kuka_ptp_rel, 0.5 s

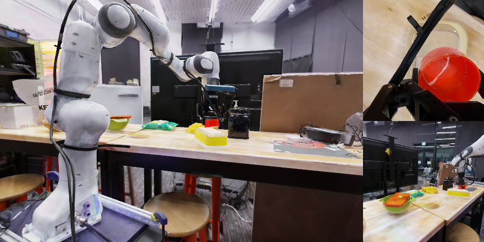R joints -6 7 -24 -108 -6 111 -69, 483 -303 100, -15 -9 -98, -66 76 3, 74. Camera -391 -571 232, 89 44 -13, 44 -90 1

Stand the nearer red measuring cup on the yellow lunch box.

PTP_REL {A1 0.02, A2 0.03, A3 0.01, A4 0.17, A5 -0.01, A6 -0.22, A7 -0.09}
GRIP(88.4)
